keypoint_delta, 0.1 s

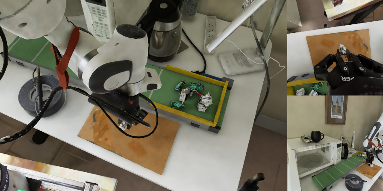R -56 750 361, -8 98 -20, -85 4 53, 31. Camera 818, 0 85 53, 100 0 0

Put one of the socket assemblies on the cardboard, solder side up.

R477512493463503524517499495
